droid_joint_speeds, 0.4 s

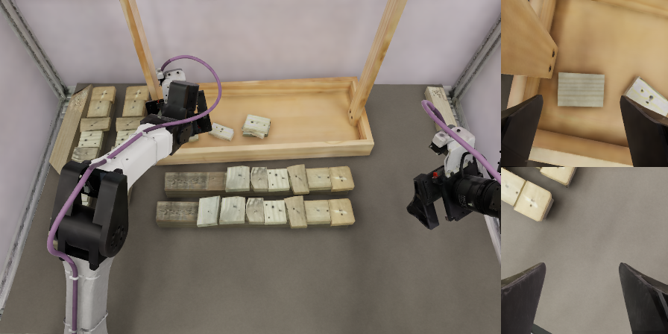R joints -18 73 65 -48 -31 -39, 312 -332 197, 60 35 -72, 51 -86 0, 80. L joints -16 131 101 -13 -23 -22, 578 193 71, 74 19 -64, 26 -96 2, 87. Camera -20 6 875, 51 1 -86, 1 -100 -1

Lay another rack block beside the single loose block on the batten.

[0.00, 0.00, 0.00, 0.00, 0.00, 0.00, 0.09, 0.01, 0.09, 0.01, 0.11, 0.00, 0.02, 0.00]
